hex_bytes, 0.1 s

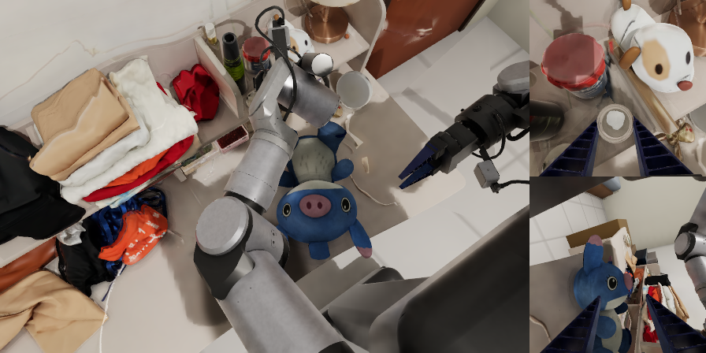R 285 661 220, -75 26 -60, -36 -93 4, 59. L 33 701 494, -9 74 67, 99 -1 14, 42. Camera 854, 0 94 33, 100 0 0

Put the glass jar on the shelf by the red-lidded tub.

8008008008008008006BA8008008008008008007A6
